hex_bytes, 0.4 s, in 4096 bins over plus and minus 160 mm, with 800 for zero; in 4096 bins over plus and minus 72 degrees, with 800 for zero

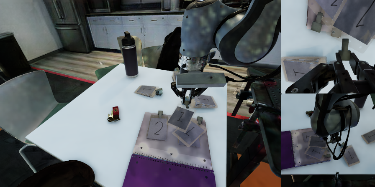R 162 380 430, 4 100 6, -99 4 11, 20. Camera 467, -5 61 79, 100 7 0

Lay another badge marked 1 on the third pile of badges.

56CA567CA87C7F6BE1FFF
